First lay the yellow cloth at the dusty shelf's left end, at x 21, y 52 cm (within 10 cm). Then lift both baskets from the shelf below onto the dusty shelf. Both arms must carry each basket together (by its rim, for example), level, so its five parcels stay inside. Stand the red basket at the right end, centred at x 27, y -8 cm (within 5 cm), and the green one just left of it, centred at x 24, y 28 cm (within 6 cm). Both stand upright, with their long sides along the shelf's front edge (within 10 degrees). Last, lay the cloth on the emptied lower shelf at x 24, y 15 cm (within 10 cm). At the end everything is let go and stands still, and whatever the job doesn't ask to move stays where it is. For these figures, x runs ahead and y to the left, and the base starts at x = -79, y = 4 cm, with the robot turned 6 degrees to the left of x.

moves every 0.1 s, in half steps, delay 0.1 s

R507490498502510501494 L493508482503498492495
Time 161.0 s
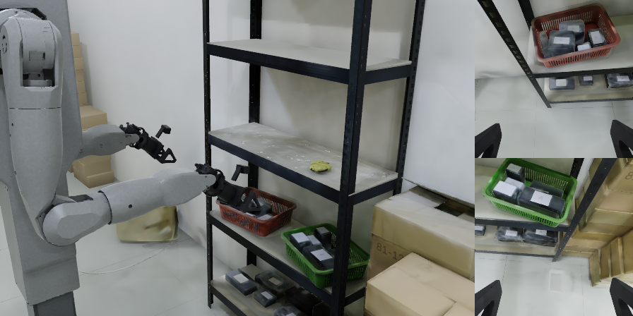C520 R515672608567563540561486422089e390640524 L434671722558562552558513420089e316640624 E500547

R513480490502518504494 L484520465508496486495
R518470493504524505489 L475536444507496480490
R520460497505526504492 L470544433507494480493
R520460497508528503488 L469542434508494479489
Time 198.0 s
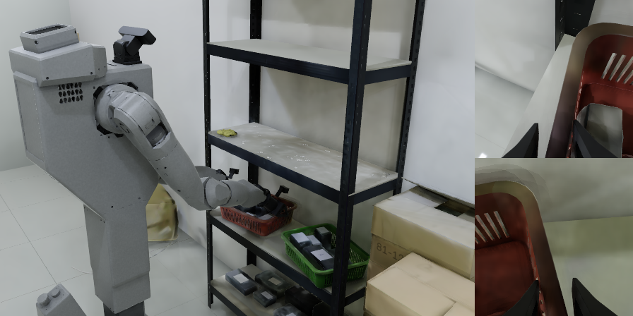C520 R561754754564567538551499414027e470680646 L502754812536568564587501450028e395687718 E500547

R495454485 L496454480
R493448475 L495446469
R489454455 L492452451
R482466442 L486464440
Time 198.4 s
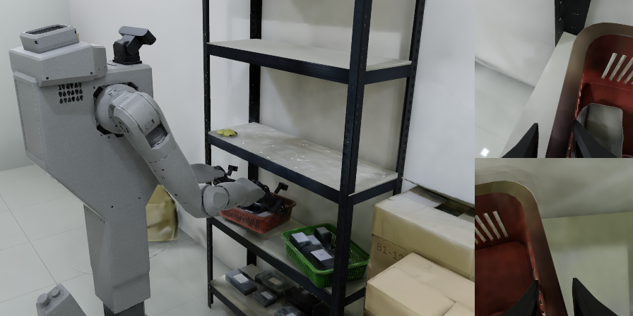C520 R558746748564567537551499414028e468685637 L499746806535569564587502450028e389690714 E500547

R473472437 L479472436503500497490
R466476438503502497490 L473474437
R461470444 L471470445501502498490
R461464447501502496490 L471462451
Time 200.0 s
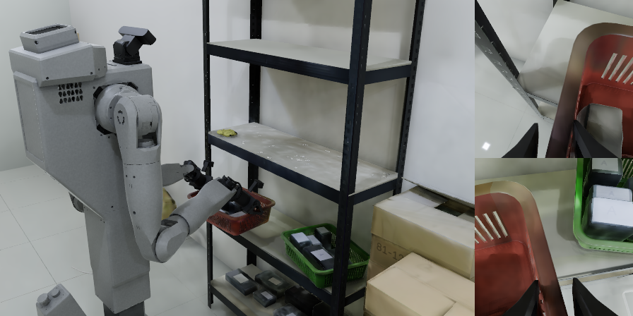C520 R526726704565568533545500411028e432699595 L470726765538569561584501446028e355700680 E500547

R452452455e431500469 L456450456504500498490e462498446
R452448455e425498474 L457444455e464496441
R452436461 L459434456
R457428465 L459426462
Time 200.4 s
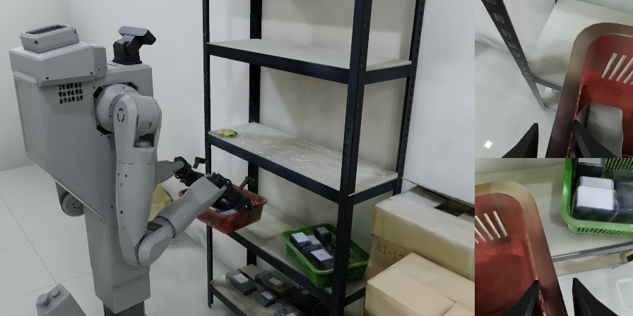C520 R517718694565568532544500410028e421699590 L461718756539570561584501445028e348699671 E500547

R464412471 L468412470504500495490
R472402478e446496516 L476400476
R482392487e465500531 L486390485e507504504
R487386497 L494382492e497488546
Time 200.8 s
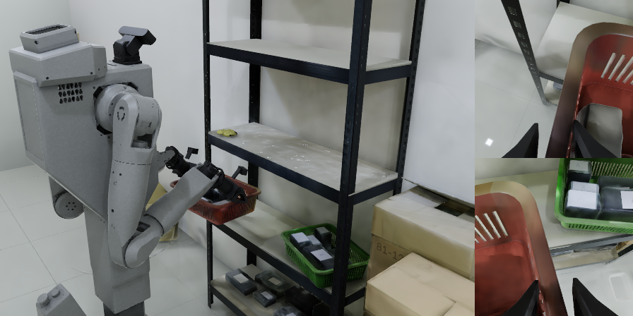C520 R510701688565569532544499410028e415697588 L455702750539570560583501445028e345697667 E500547

R499378504505500494490e552468489 L503374503507500495490
R504368511508496488490e541448493 L505368507512502489490
R505402510502498494490 L505402504507500492490
R502446504 L503446503500498503490
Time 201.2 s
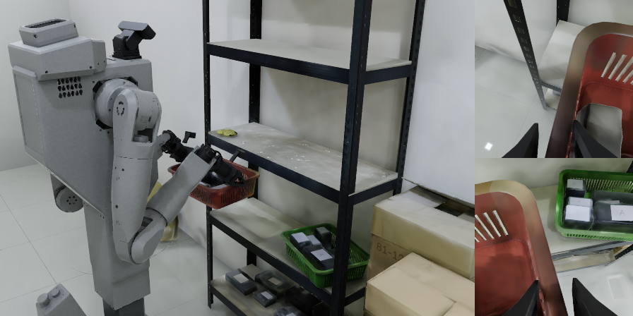C520 R510683688567566534544502410027e418692588 L455683750541567562583500445028e344692672 E500547

R503432503 L504434501503500500490
R502438501e497436500 L503436500502500501490
R500406503 L502406501505500494490
R500428503 L502426501502498501490
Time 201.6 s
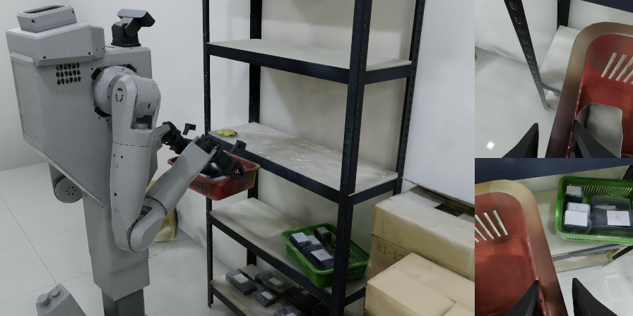C520 R510676688566567533544501410027e418682589 L455676750540568561583501445028e345682672 E500547

R502410501502500494490 L503408500505500494490
R502430501498500496490 L503428500500500500490
R502410501502500494490 L503410500505500494490
R502430501497500497490 L504428501500498503490
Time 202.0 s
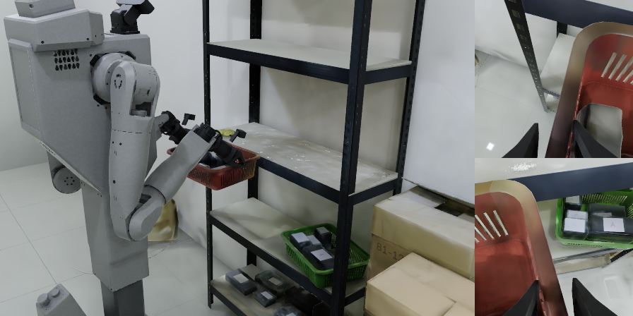C520 R510665688566567534544501410027e418672589 L455665750541567562583500445028e345672672 E500547

R502410501502500494490 L504408501505500494490
R503430503497500497490 L504430501501500498490
R503450503 L504448501500500503490
R502428501 L503430503501500498490
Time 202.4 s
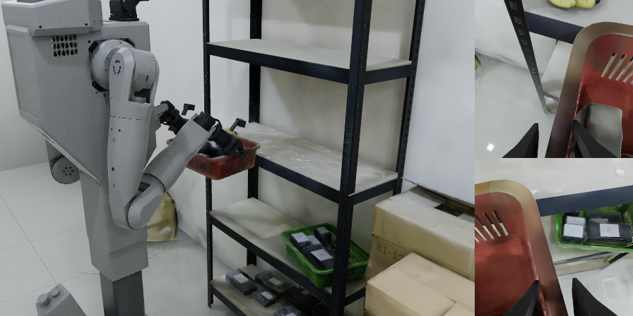C520 R510655688566567533544501410027e418662589 L455655750540568562583500445028e345662672 E500547

R500434503e497436500 L502436501502498501490
R500416503 L502414501
R500408503504498495490 L502406501505500494490
R500426503500500497490 L503424500500500500490
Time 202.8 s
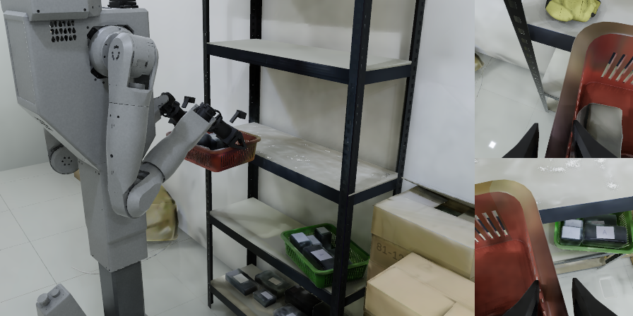C520 R510645688566567533544501410027e418652589 L455645750540568561583500445028e345652672 E500547

R503452503 L502450501
R503476503 L502474501
R500480503e503496500 L502482501e503496500
R502482501e503510503 L503484500e503510500
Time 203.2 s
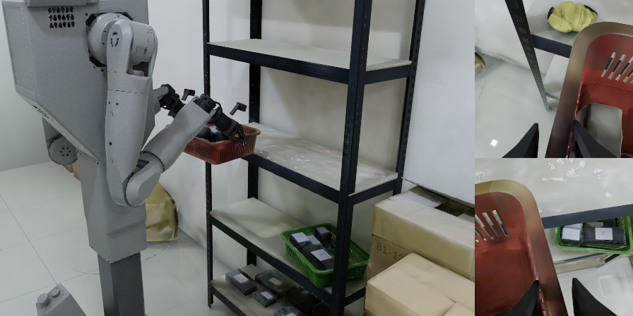C520 R510641688566568533544501410027e418645588 L455641750539569561583501445028e344645672 E500547

R502486501e502514504 L503486500e503514500
R502486501e500514506 L503486500e503514500
R502486501e500516506 L503488500e503514500
R502486501e500516506 L503488500e503516500
R502488501e500516506 L503488500e503516500
R502486501e500516506 L503488500e504516498
R502486501e500516506 L503488500e504516498
R502488501e500516506 L503488500e503516500
R502488501e500516506 L503488500e504516498
R502486501e500516506 L503488500e503516500
R502486501 L503488500 B501496496
R502488501 L503488500 B501491492
R502486501 L503488500 B501486489
R502486501 L503488500 B501482487
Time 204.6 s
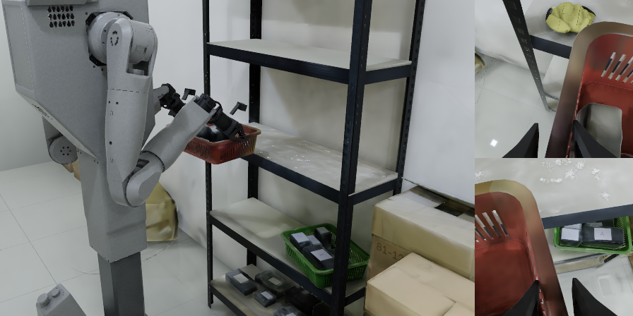C520 R511641686566568532543500410027e419644586 L457640749540569560583501444028e346644671 E500547

R503486500 L503488500 B501481487
R503486500 L503488500 B500480487
R502486501 L503488500 B500480487
R503486500 L503488500 B500480487
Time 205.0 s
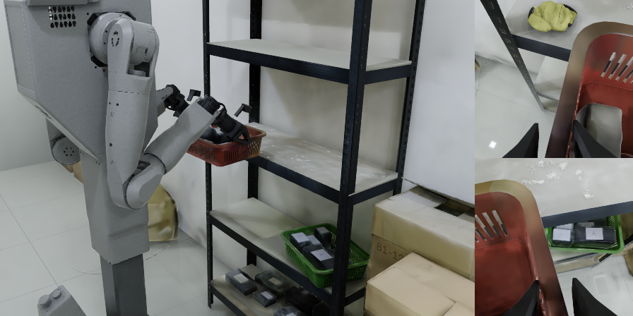C520 R516641679567568530541500409027e420644582 L463640743542569559581501442028e349644669 E500547

R502488501 L503488500 B500480487
R502488501 L503488500 B501481487
R502488501 L503488500 B501481487
R502488501 L503488500 B501481487
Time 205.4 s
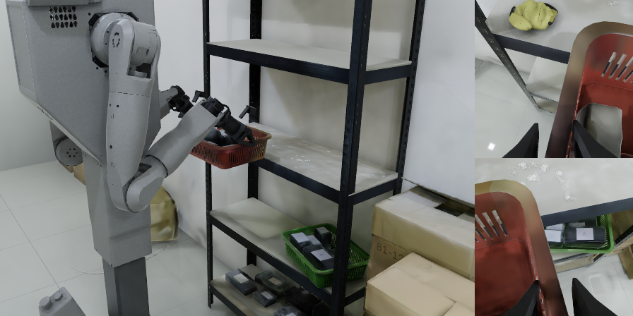C520 R520641672568568528538500408027e422644577 L469640737543569558580501440028e353644666 E500547

R502488501 L503488500 B501480487
R502488501 L503488500 B500480487
R502488501 L503488500 B500480487
R502488501 L503490500 B500480487
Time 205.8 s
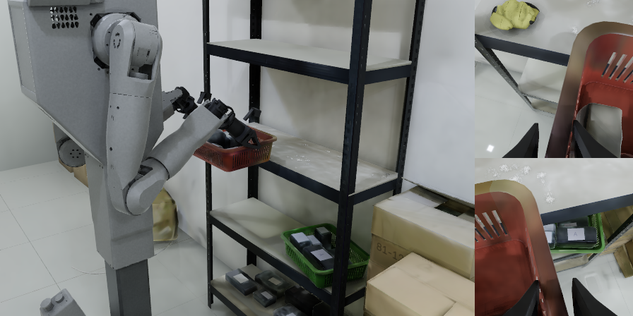C520 R524641665569568526536500407027e423644573 L475640731545569557578501437028e357644664 E500547

R502488501 L503488500 B500480487
R502488501 L503488500 B500480486
R502488501 L503488500 B500480487
R502488501 L503490499 B500480487
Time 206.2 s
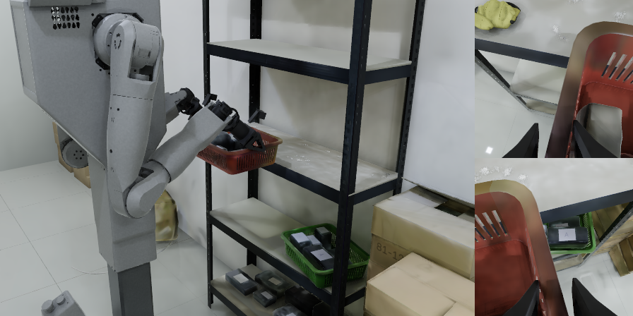C520 R528641657569568524533500406027e425644568 L481640725546569556576501435028e361644661 E500547

R502488501 L503490499 B499480487
R502488501 L503488499 B499480487
R502488501 L503488499 B499481486
R502488501 L503488499 B499481487
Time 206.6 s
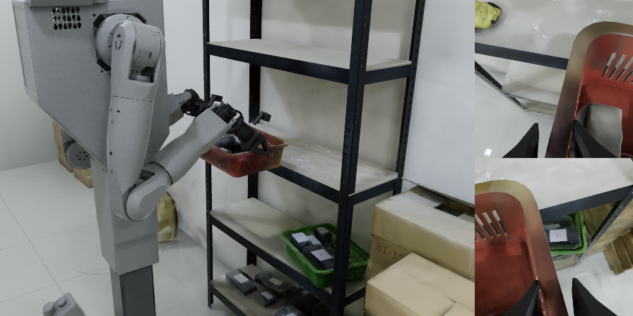C520 R532641650570568522530500405027e426644563 L487640719548569554574501433028e365644658 E500547

R502488501 L503488499 B499481487
R502488501 L503488499 B499480487
R502488501 L503488499 B499480487
R502488501 L503490499 B499480487
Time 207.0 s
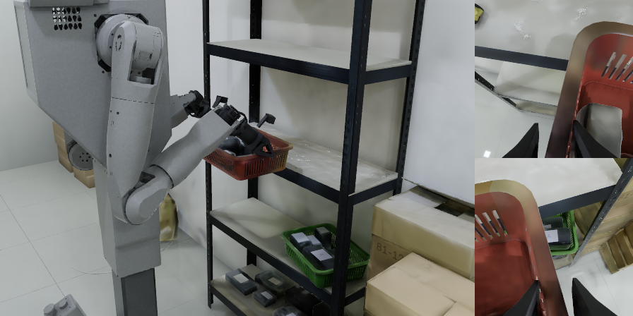C520 R535641642571568520528500404027e427644559 L492640713549569553573501431028e369644655 E500547

R502488501 L503490499 B499480487
R502488501 L503488499 B498480487
R502488501 L503488499 B498480487
R502488501 L503488499 B498480487
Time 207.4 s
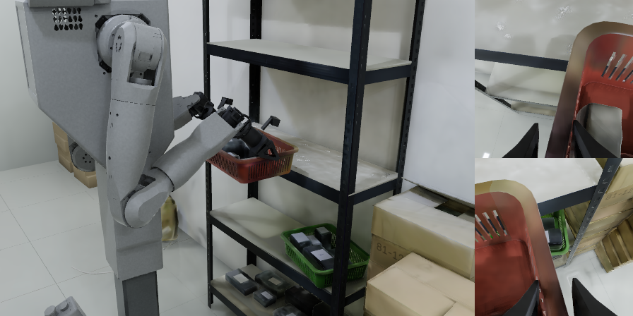C520 R538641634571568518525500403027e428644554 L497640706551569552571501429027e373644652 E500547

R502488501 L503488499 B499480486
R502488501 L502490501 B499485491
R502488501 L503490499 B499490495
R502488501 L503488499 B499495498
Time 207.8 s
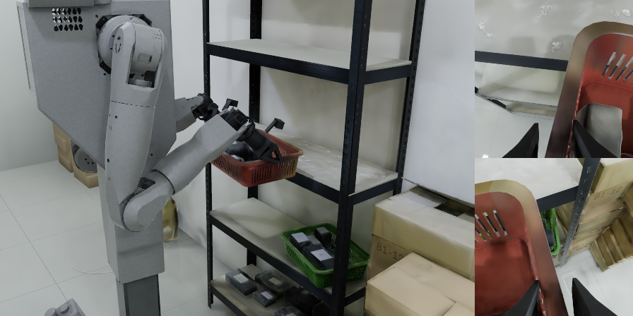C520 R541641628572568517523500403027e429644550 L501640700552569550569501428027e375644649 E500547

R502488501 L502488501
R502488501 L502490501
R502488501 L502490501
R523490512 L520490509504498497490
R545490522500498496490 L541490517
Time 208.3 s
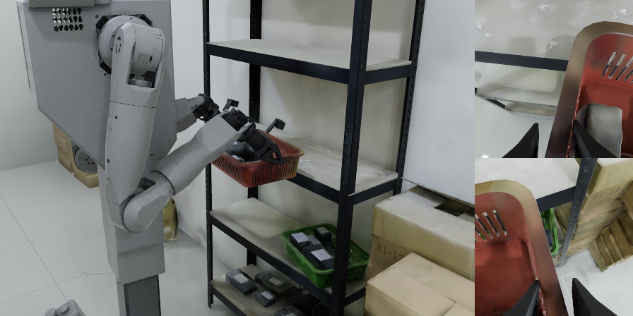C520 R541641627572568517523500403027e431645551 L502641700552569550569501428027e378645649 E500547

R565488531e559504534 L559488525502496496490
R571484536502496496490e571504533 L565484528502496496490
R572484539502496496490 L564484530
R573486537502496496490 L564484530502496496490
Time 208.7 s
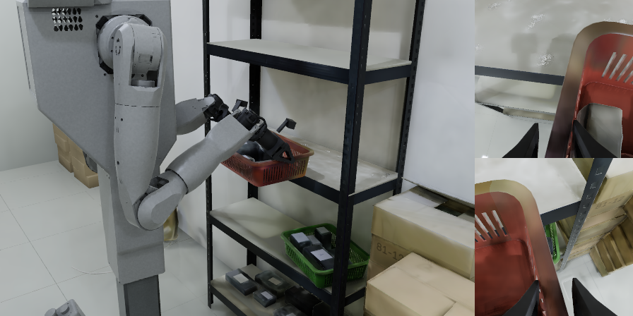C520 R553642633571568517524500403027e441645555 L513642705551569551570501429027e388645651 E500547

R571486536502496496490 L564486530
R571486536502494496490 L565486528502496496490
R571486536503494495490 L565484528502496496490
R573484537503494495490 L566484529502496496490
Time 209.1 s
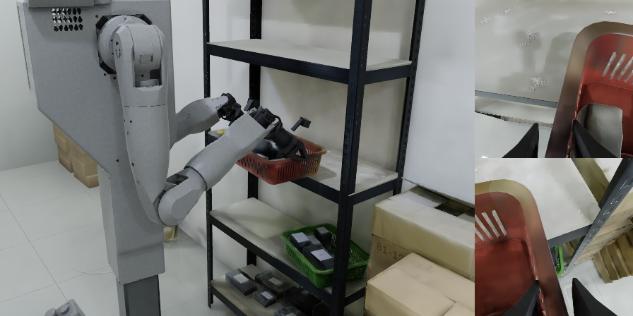C520 R566642638571568519526500403027e454645560 L524642710550569552571501430027e400645654 E500547

R572484539502496496490e557488537 L565484531
R572484539502496496490e554486543 L564484532502496496490e572486493
R570482538502496496490 L564484532502496496490e573484487
R571484538502494496490 L563484527502494496490
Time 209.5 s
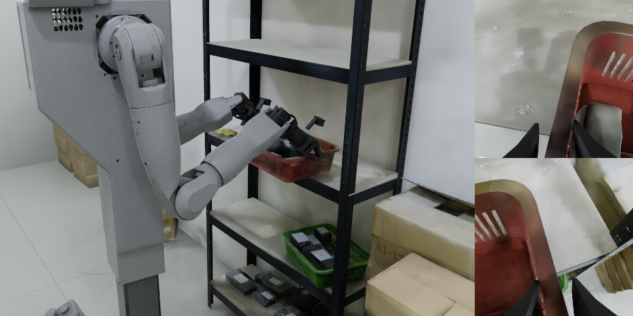C520 R579643645570568520527500404027e465643566 L535643715549569553573501431027e412643656 E500547

R572482534502496496490 L565484526502496496490
R572482539503496495490 L565482531503496495490
R571480541503496495490 L566482533503496495490
R572480539503496495490 L565482531502496496490e565476510
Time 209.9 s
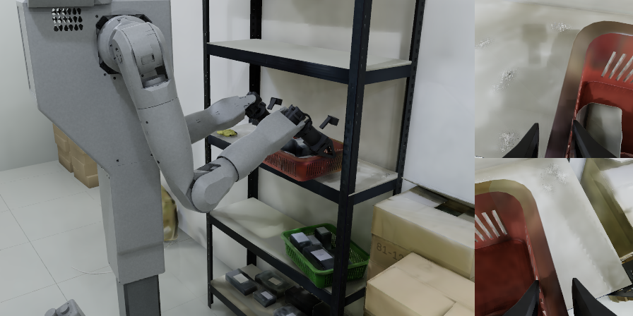C520 R591644651570568521529500404027e476639570 L547643720548569554574501433027e424640658 E500547

R574480535502496496490 L567482527e567474506
R575480533503494495490 L568480525502496496490
R577478525501496494490 L573482521503496495490
R577480521501496494490 L574484515503498495490
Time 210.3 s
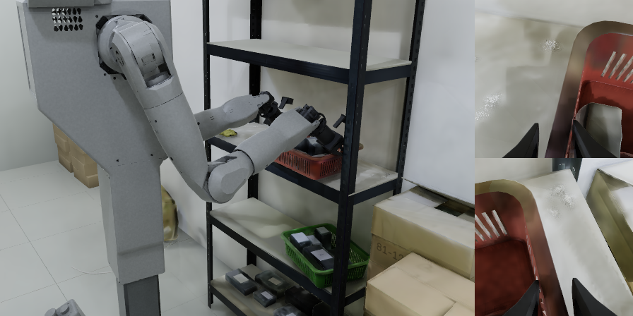C520 R604644656570568523531500405027e488634574 L559644725547570554575500434027e434636660 E500547

R572482514 L571484511
R566484508 L562484506
R554484504e552468492 L553484503
R540490506e543472487 L540490501
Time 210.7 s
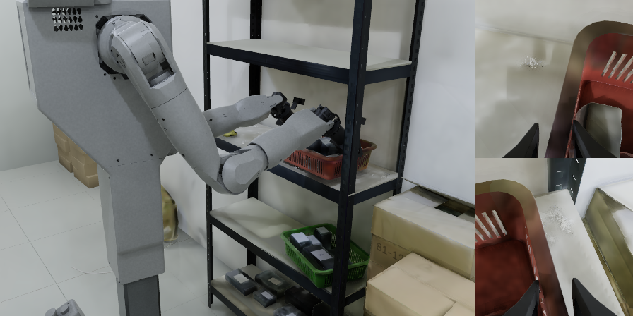C520 R616645657570568523531500405027e496630575 L570645726547569554575500434027e443632663 E500547

R533494502 L531496501
R526496503 L525498500
R520496504 L521496502
R516488504e523484487 L517490502
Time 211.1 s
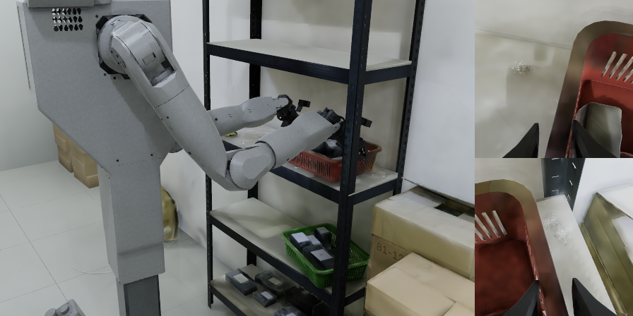C520 R619648657570568523531500405027e501627573 L573647726547569554575500434027e446630664 E500547

R512492504e523484483 L512492502
R511496501 L506498501
R508502502 L506504501
R505506503 L505508503
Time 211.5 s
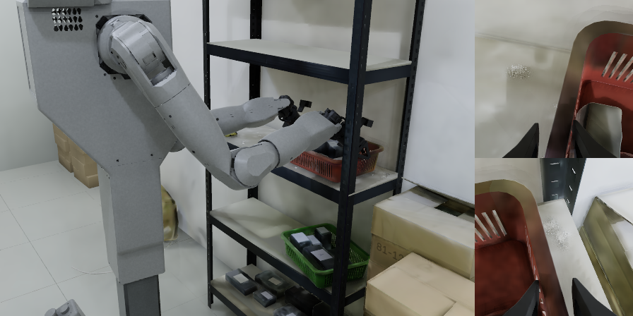C520 R621647657571566523531499405027e504625571 L575647726548568555575500434027e447630664 E500547

R504504502 L504502500e498498512
R504504502e507494490 Le496498512
Re506494492
hold
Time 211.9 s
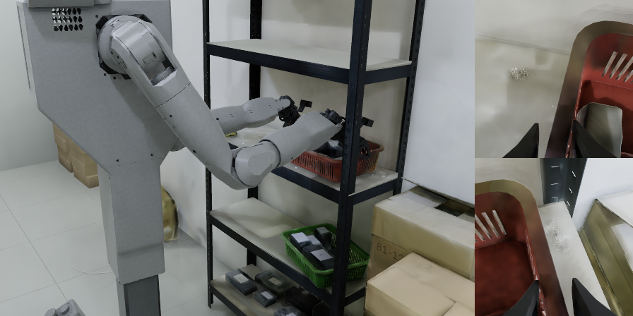C520 R621647657572566523532499405027e504625571 L575647726548568556575501434027e446630666 E500547

hold
R501500503502498501514 L502500501501500498514
R499500502502500501511 L502500501500500500511
R499502502500500500510 L502500501500500500510
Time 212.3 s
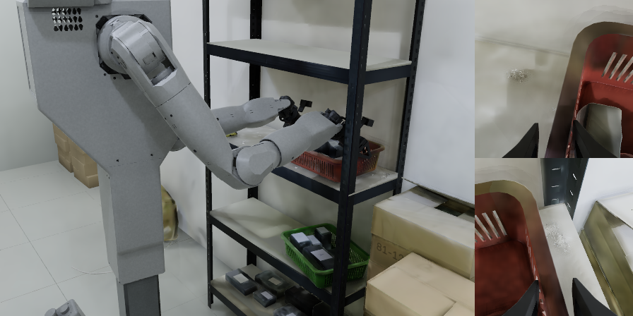C520 R622647658573565523530501405036e504625571 L576647726549566557576499435035e447629665 E500547

L496502503
R498500495 L495502504
L495500504
L498498504
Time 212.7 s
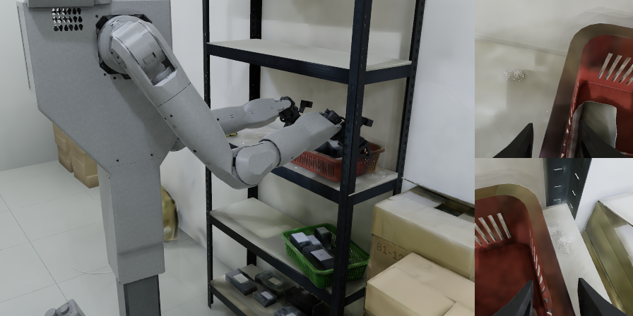C520 R621647658572565524531500405037e504625572 L576647725549567556576500435036e447629665 E500547

R496482498 L498478499
R496462498 L496458498
R486450506 L494448494
R481444510 L495446493
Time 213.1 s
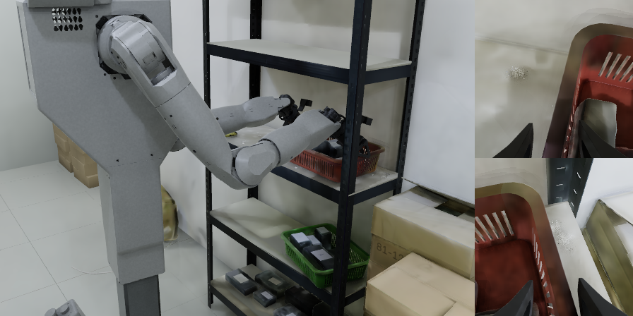C520 R620643658571566523532499405037e504625571 L575643725548568556575501434036e447629665 E500547

R482460513e504496497 L497462489
R480482516e503496495 L495478493
R485488510 L493488496
R494482503 L494490499
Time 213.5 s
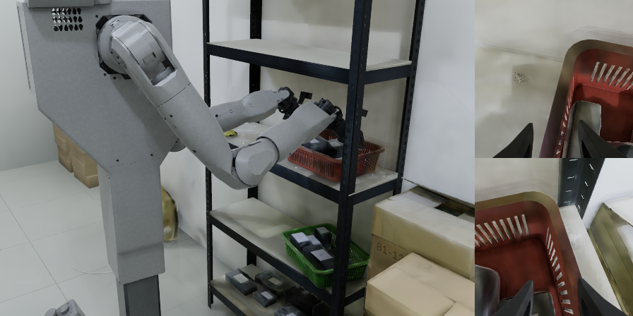C520 R615639662571566525533500406037e504625571 L574638723549567556575500434036e447629663 E500547

R495480502 L495492497
R493484505 L495490497
R493488505 L495492497
R494494503 L496494500
